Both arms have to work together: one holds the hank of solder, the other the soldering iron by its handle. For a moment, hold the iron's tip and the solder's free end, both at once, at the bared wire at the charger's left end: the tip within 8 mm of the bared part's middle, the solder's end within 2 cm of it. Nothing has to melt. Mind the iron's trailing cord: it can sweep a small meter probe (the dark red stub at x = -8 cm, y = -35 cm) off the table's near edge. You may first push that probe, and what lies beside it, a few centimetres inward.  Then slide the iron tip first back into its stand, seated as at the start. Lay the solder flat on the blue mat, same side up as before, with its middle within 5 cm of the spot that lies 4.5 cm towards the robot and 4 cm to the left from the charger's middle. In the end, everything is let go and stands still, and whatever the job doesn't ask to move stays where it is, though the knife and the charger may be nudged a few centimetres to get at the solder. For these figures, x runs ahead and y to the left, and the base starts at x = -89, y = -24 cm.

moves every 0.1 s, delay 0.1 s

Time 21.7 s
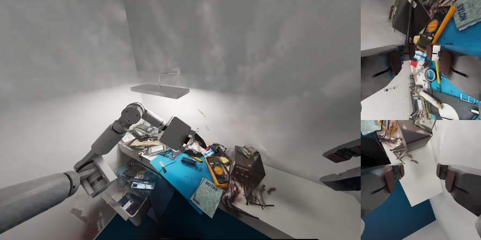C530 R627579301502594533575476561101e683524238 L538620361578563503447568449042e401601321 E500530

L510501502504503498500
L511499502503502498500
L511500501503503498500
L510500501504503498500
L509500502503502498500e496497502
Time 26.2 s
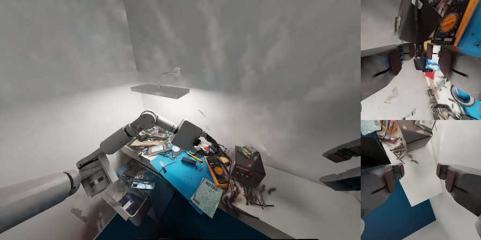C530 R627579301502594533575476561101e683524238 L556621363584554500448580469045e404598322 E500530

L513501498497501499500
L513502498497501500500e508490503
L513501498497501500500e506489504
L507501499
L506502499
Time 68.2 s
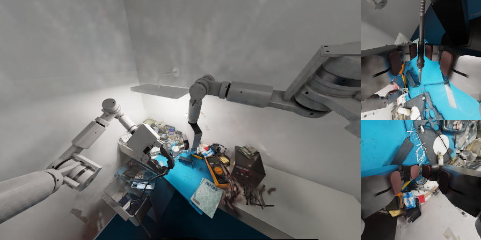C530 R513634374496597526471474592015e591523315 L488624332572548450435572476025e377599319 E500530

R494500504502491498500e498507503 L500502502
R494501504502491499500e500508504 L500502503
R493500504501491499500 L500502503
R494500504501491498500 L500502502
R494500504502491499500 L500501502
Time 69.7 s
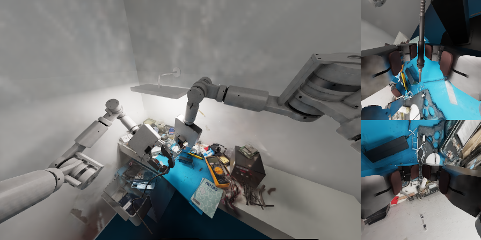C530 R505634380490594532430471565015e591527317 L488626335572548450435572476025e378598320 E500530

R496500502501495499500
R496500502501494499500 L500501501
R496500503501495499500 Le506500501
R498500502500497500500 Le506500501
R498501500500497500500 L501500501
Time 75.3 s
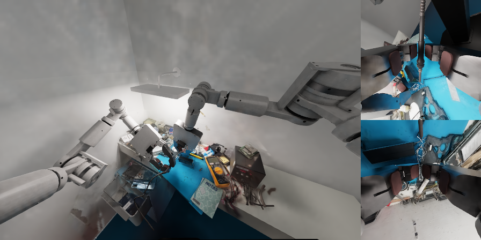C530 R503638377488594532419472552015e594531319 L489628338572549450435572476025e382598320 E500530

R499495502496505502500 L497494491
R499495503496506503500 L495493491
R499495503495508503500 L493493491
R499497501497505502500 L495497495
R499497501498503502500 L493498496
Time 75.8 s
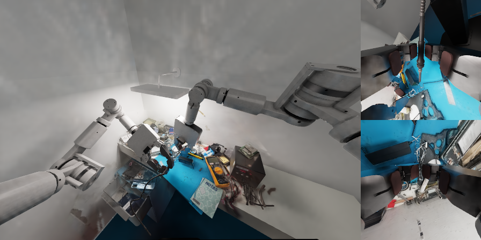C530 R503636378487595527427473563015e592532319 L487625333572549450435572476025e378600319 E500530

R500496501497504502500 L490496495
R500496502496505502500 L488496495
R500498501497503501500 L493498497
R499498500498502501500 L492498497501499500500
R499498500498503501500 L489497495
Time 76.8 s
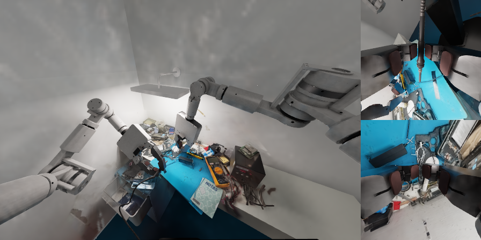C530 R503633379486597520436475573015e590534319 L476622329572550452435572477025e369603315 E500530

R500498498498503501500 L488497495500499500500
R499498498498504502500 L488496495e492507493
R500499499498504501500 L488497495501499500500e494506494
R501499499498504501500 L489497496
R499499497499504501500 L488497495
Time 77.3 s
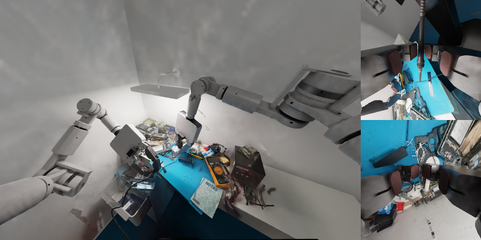C530 R503633378485597519442476578015e590534320 L470620326573550454435573476025e365605312 E500530

R499499496499504501500 L488496495501499499500
R500499496499504501500 L489497495
R501499495499505501500 L488497495
R501499494499507501500 L487497495
R501500494499506501500 L489497496
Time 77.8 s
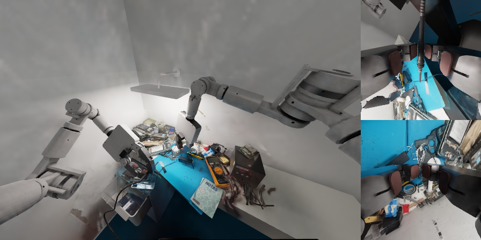C530 R503633375485597518451477584015e591534320 L463618323574550455436574477025e359606309 E500530

R500500492499507501500 L490497496501499500500
R501499491498509501500 L489497496
R501499491498509501500 L492498497
R501500491499509501500 L495499498
R501499490499509501500 L498499499
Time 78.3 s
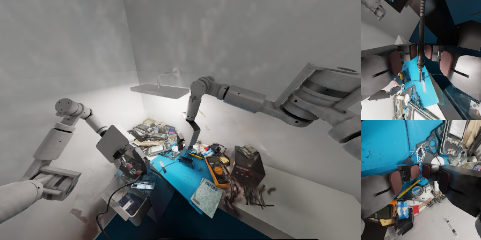C530 R503632371486597518464478591015e592533319 L459617321574550456437574477025e356606307 E500530

R501499490499509501500
R501500490499509501500
R501500490499509501500
R501499490498509501500
R501499491498509501500
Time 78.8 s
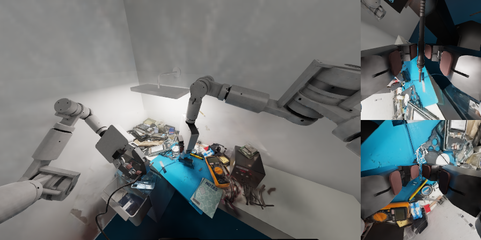C530 R504632365487598518483480597015e594531319 L458617321574550456437574477025e356606306 E500530

R501500491499509501500
R501500490499509501500
R501499490499509501500
R500499490499509501500e502502501
R501499490499509501500e502502501
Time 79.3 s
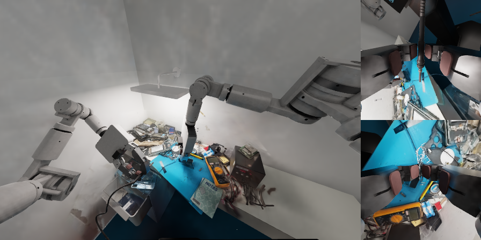C530 R504632360489598518500482598015e594530318 L458617321574550456437574477025e355606306 E500530

R500500489498509502500
R501500490498510501500
R501499491499510501500 Le495498498
R500499491499509501500 Le495498498
R501500490498509501500
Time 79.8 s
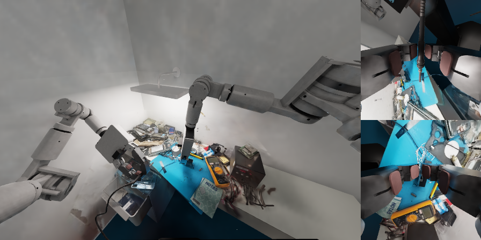C530 R505632355490598518518484597015e595529318 L458617321574550456437574476025e355606306 E500530

R500501489498509501500
R500502490499509501500
R499504490499509501500
R499505489498508500500
R499503493499505500500
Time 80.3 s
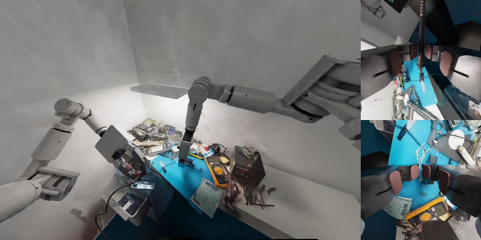C530 R505634349492598517537488592015e594529318 L458617321574550456437574476025e355606306 E500530

R498504495499504500500
R498506494498505499500
R498506493498505499500
R498505495499503500500
R499505496499503500500
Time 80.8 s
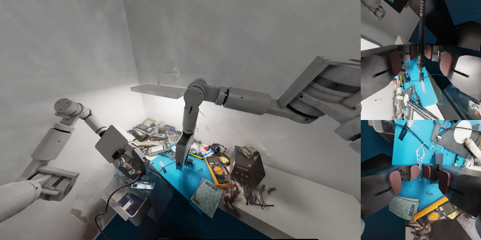C530 R504636347494599515544489589015e591529318 L458617321574550456437574476025e354606306 E500530

R499505495499503500500
R498505496499503500500
R499504496499503500500
R499503497
R499503499 Le495498498
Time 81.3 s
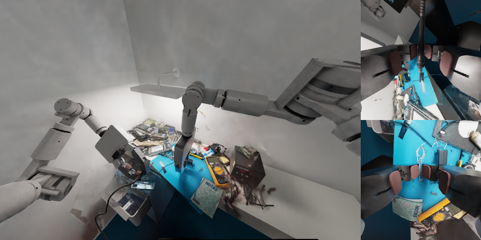C530 R504638345495599514548490587015e590530318 L458617321574550456437574476025e354606306 E500530

R500504499499501499500 Le495498498
R500504499
R499503499
R499503499
R500503499
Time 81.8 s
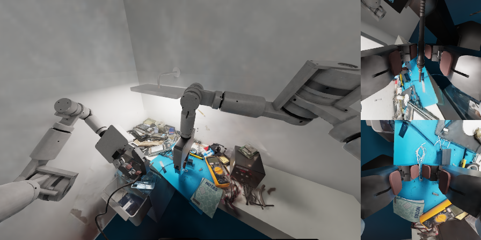C530 R503640344496599513549490587015e589531318 L458617321574550456437574477025e354605306 E500530

hold
R500501500e499507502
R499502500e498507503
R498503499
R500502500499501500500
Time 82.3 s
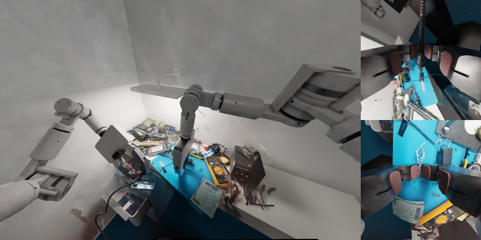C530 R503642344496599513549490587015e589533319 L458617321574550456436574477025e353605306 E500530

R500502499
R499502499
R500502500
R500502500
Le495498498
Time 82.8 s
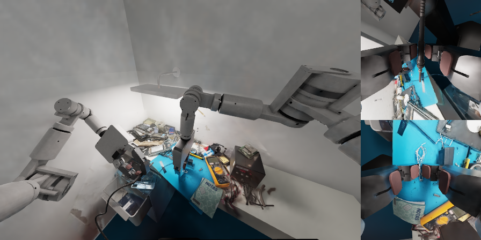C530 R503643344496599513549491586015e589534319 L458617321574550456436574477025e353605306 E500530

R500502500 Le495498498
R500503500
hold
hold
hold
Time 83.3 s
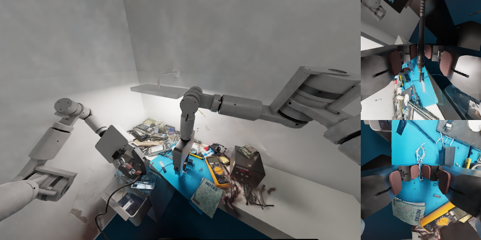C530 R503644344496599513550491586015e589534319 L458617321574550456436574477025e352604306 E500530

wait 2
R500499500
hold
R500498500500500499510
R500498500500500499510
R499498500500500500506
R500498500
R500492500501500501500
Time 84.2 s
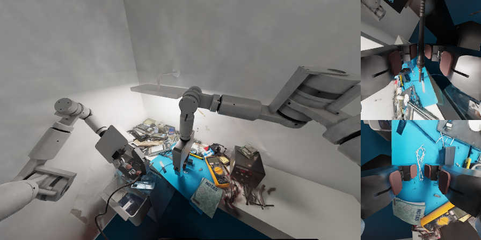C530 R504643344497599513550491586028e588534319 L458617321574550456436574477025e352604306 E500530

R500487499501499502500
R500487499
R502487499501500501500
R503487499501499502500
R504486499501499502500
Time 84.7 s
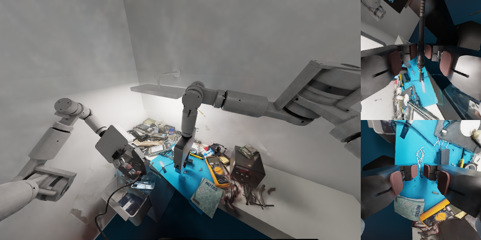C530 R504637343494599514549491587028e591531318 L458617321574550456436574477025e352604306 E500530

R503489499 Le495498498
R506491499500499501500 Le495498498
R509491498500498502500e517500501
R510491498
R511491497500499501505
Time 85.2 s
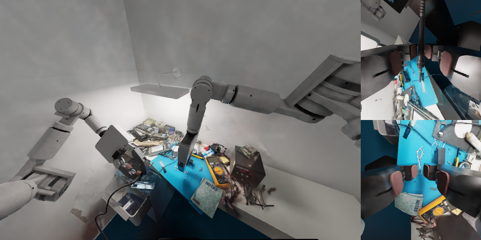C530 R507632342491599514547492588027e598529318 L458617321574550456437574477025e351603306 E500530

R511490498500499502500
R509491499
R510492498500498501505
R511492497500498501505
R512492498500499501500
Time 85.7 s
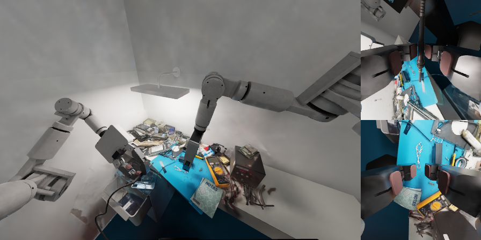C530 R513627341488598514545493589032e607527318 L458617321574550456436574477025e351603306 E500530

R512492498499498501500
R512492498
R512492498500499501500
R511492498500498502500
R509493499 Le495498498
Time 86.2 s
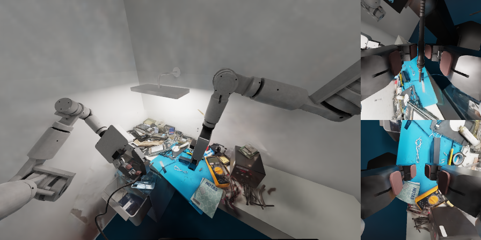C530 R519624339486598513543494590034e614526316 L458617321574550456436574477025e351603306 E500530

R510493498500500501505 Le495498498
R511493497500499501500
R512493498
R512492498500499501500
R511492498499498501500
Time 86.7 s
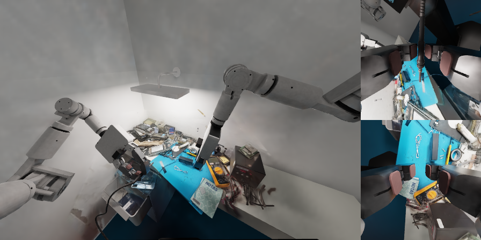C530 R525620338483598512541495591037e622526314 L458617321574550456437574477025e350603306 E500530

R511492498
R511492497500499502500
R509493498
R511494499
R512494498
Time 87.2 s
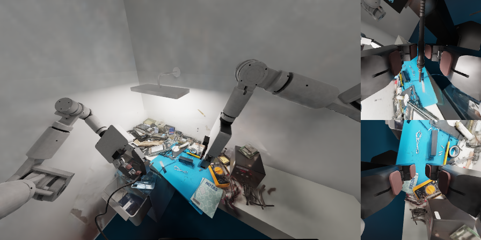C530 R530616336481598511539497592037e629526312 L458617321574550456436574477025e350603306 E500530

R512493497500499501500 L501500500
R512493497 L502500500
R512493497
R512493497499500501500 L501500500
R512493498 L501499501
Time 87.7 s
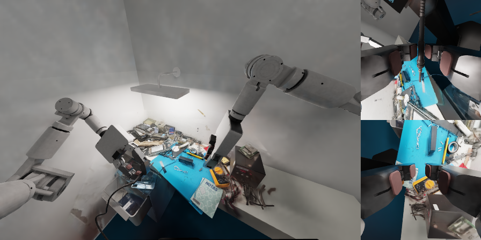C530 R537613334480597510538498592037e636525309 L459617321574550456437574477025e350602306 E500530

R510494498 L501499501e496497499
R510494498500499501506 L502500500e496497499
R511494497500499501506 L503500501
R512494497 L503499501
R512494497 L503499501
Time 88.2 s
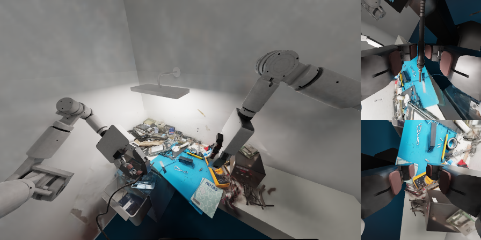C530 R543610333479597510537499593043e642526306 L460617321574550455437574477025e350602306 E500530

R512494497 L504500501
R512494496500501501500 L504499500
R512493497 L503499501
R510495498 L502499501
R510495497 L504499501500499500500
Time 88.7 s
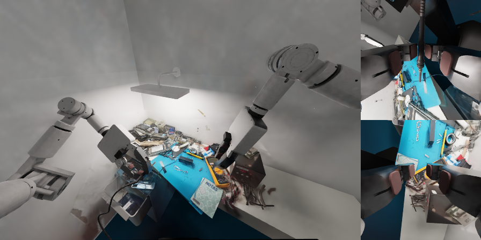C530 R549607331478597510538499592043e648526303 L461617321574550456437574477025e351602307 E500530

R512495496 L505500501
R513495497500501500500 L505499501
R513495497 L505499501
R512494496500501501500e512496488 L505499501
R512494496e512495487 L505499501
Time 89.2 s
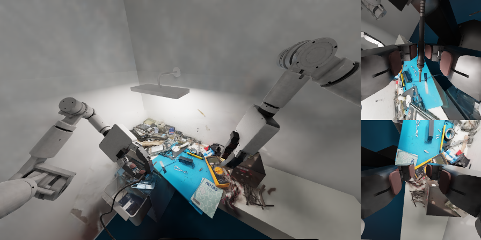C530 R555604329478597510539499592043e652525299 L463616322575550456437574476025e352602307 E500530

R514495497500502500500 L505499502
R510496498 L504499502
R510496497500501500507 L505499501
R512495496500501500507 L506499501
R512495496500502500500 L507499502
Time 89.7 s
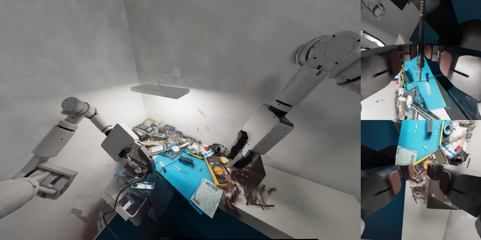C530 R561602327478597510542500591049e658524294 L466616323575550456437574476025e354601308 E500530

R512495496 L507499502
R513495497501501500500 L507499502e499497501
R513496496500502500500 L507499502e499496501
R513495496 L507499501
R510496497 L505499501
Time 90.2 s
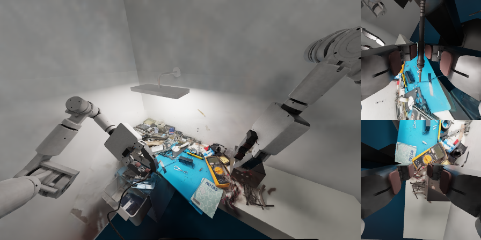C530 R568600324478597511544500590048e663525289 L470616323575550456437574476025e355600310 E500530

R509496497501501500500e508497488 L506499502
R512496496501502500500e509496486 L508498502500499500500
R513495497 L508498502
R513495496500502500500 L508499502
R512495496 L509499502
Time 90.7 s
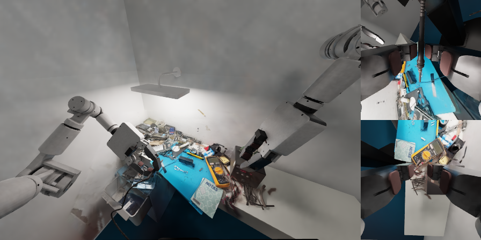C530 R573598323478597512546499589048e666524284 L473615324575550457437574476025e357600311 E500530

R512495496500501500500 L509499502
R513495496500502500500 L509499502
R510496497 L507499502
R510496497500501501506 L507498502
R512496496500501501506 L509498502
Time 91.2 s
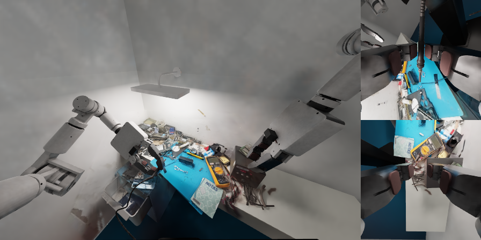C530 R580596321479597513549499587050e670525280 L477615325575550457437574476025e360600312 E500530

R513496496500502500500e507497487 L511499502
R513495496e506496487 L511499502
R512495497500502500500 L510498503500499500500
R512495497 L510498503
R513495496 L510499502
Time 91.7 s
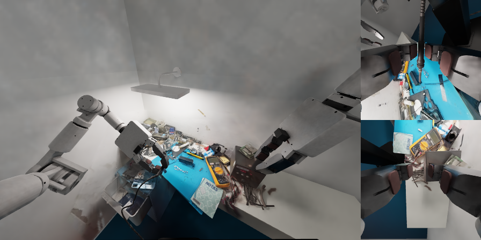C530 R586594318479597513551499586054e674525274 L482614327575550457437574475025e363599314 E500530

R510496497500501500500 L508499502
R509496497 L509499502
R511495496500502500500 L511498503
R513495496 L512498503
R513495496500502500500 L512498503
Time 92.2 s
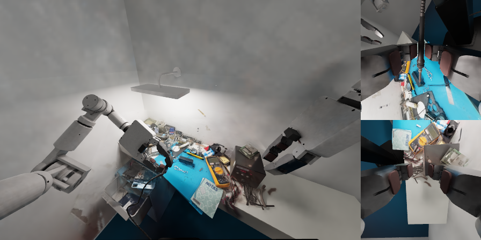C530 R594591316480597513553500585053e677526269 L488613328576550458437574475025e367599316 E500530

R512495496e506500487 L511499502500499500500
R512495496500501500500e506500486 L511499502
R513495496501502500500 L512499503
R510497497 L510499502
R509497497500501500506 L510498502
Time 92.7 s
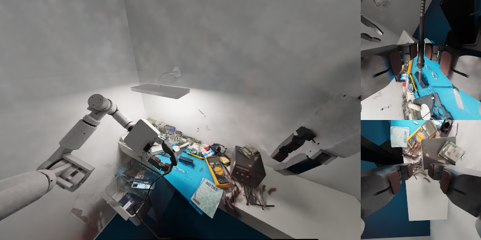C530 R599589314480597514555499583053e679527264 L493613329576550458438574475025e370598318 E500530

R512495496500501500506 L512499502
R513495496500502500500 L513499502501499500500
R512495496 L513499503
R512495496 L513499503
R512495496500502501500 L513499502
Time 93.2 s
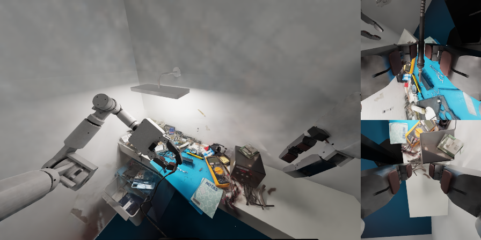C530 R606587311481597514557500582058e681529261 L500612331576550459438574475025e374597319 E500530

R511496497 L512499502500499500500
R509497498 L512499502
R506497498 L513499502500499500500e511503501
R506497498500501500500 L514499502e512504501
R506498498 L515499501500499500500
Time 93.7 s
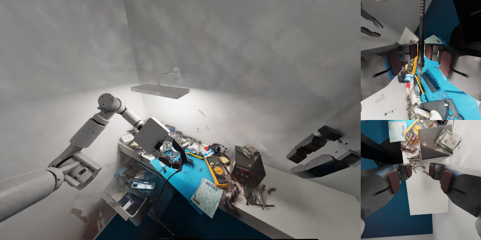C530 R611585309480597514559500581059e683530258 L507611332577550461438574474025e379597321 E500530

R506498498 L515500501
R506497498500501500500 L514500501500499500500
R504498499 L510499501
L510500501500499500500
L513501501501498500500
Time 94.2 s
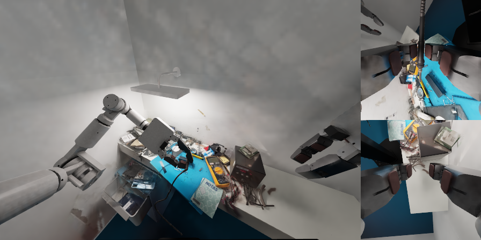C530 R613585309480597515560500580059e683531257 L513611333578550462439574473025e383598321 E500530

L514500501
Re500497495 L514500501500499500500
Re500497495 L514500501
L514501500500499500500
L511500500e509504499
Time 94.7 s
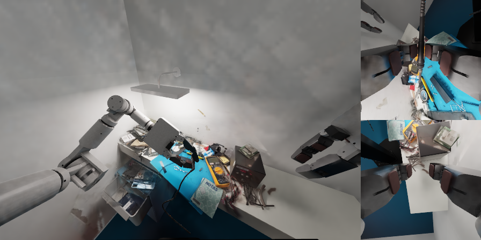C530 R613584309480597515560500580059e683530256 L521611333579550465440575471025e387598322 E500530

L510500501500499500500e510504499
L513500501500498500500
L514501501
L514501500501499500500
L514500501
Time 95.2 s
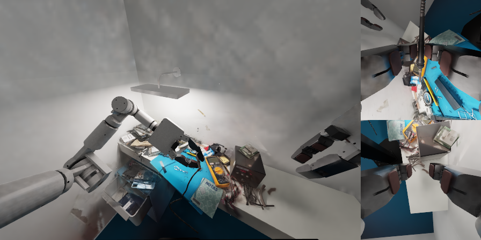C530 R614585309481597515560500580059e683530256 L527611334580550467441575470025e392599322 E500530

L514500501500499500500
L511500501
L510500500500499500500
L513500501500498500500
L514501501
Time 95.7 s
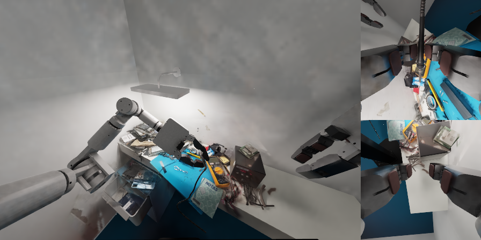C530 R614585309481597515560500580059e683530255 L534611335581550469441575469025e395599322 E500530

L514501501501499500500
L514501501
L514501500500499500500
L510500500
L510500500500499501500
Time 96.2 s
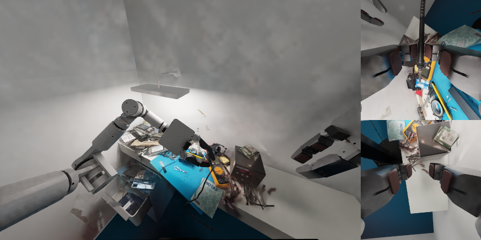C530 R614585309481597515560500580059e683530255 L541611335581550471442575468025e400599322 E500530

L513501501500498501500
L514500501
L514500501501499500500
L514501501e500494503
L514501501500498500500e500493503
